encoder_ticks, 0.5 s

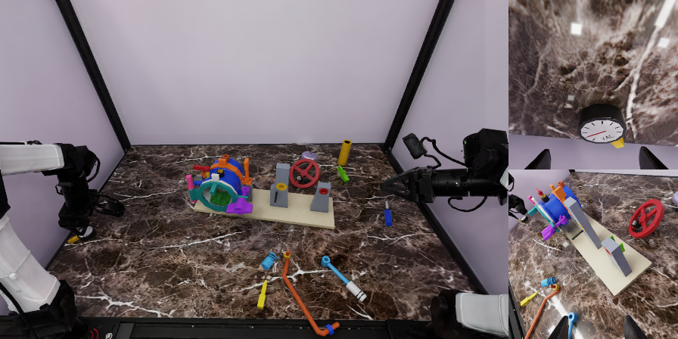R joints -13 66 54 -55 -59 -37, 262 -328 217, 45 76 -47, 67 -63 -39, 42. L joints 11 97 63 -55 -15 90, 279 500 49, -5 25 -97, -98 -19 0, 71. Camera -173 -25 634, 76 3 -65, 2 -100 -2
1904,2794,2664,1424,1380,1625,42,2178,3156,2770,1418,1876,3075,71

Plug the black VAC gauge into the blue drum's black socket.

1904,2794,2664,1424,1380,1625,42,2190,3168,2712,1493,1873,3091,71
